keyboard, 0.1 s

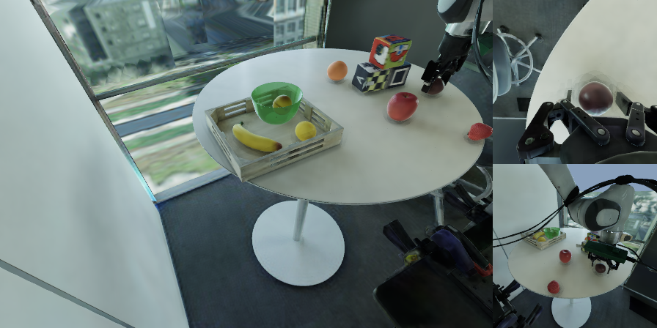R 589 426 731, 0 100 0, -90 0 -43, 78. Camera 448, -6 71 70, 100 8 0

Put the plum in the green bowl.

-
